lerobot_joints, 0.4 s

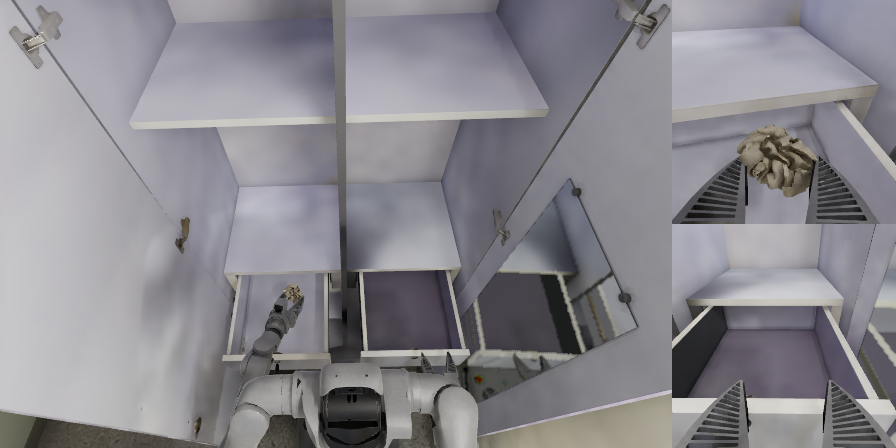R joints -163 6 17 -138 14 16 16, 190 -315 37, 88 0 -47, 1 -100 0, 83. L joints 111 21 -6 -141 -19 43 -1, 444 220 -8, 81 -18 -56, -22 -98 -1, 70. Camera -144 10 1375, 57 2 -82, -1 -100 -3
{"right_j1.pos": -163.1, "right_j2.pos": 5.7, "right_j3.pos": 17.1, "right_j4.pos": -138.3, "right_j5.pos": 13.6, "right_j6.pos": 15.9, "right_j7.pos": 16.2, "right_grip.pos": 69, "left_j1.pos": 110.8, "left_j2.pos": 20.7, "left_j3.pos": -6.5, "left_j4.pos": -141.1, "left_j5.pos": -19.3, "left_j6.pos": 43.2, "left_j7.pos": -1.0, "left_grip.pos": 58}

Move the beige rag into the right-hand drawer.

{"right_j1.pos": -163.1, "right_j2.pos": 5.7, "right_j3.pos": 17.1, "right_j4.pos": -138.3, "right_j5.pos": 13.6, "right_j6.pos": 15.9, "right_j7.pos": 16.2, "right_grip.pos": 70, "left_j1.pos": 114.7, "left_j2.pos": 22.0, "left_j3.pos": 3.8, "left_j4.pos": -152.4, "left_j5.pos": -15.5, "left_j6.pos": 46.7, "left_j7.pos": 4.1, "left_grip.pos": 35}
